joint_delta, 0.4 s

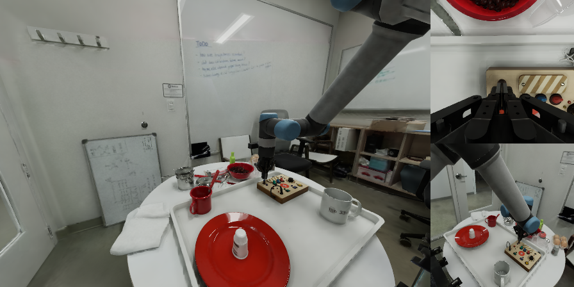R joints -198 -42 94 -142 -90 -17, 666 -77 80, 0 0 -100, -2 -100 0, 1. Camera 225 436 416, 85 -46 -25, -48 -88 -3

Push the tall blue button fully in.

R500503499501500500499
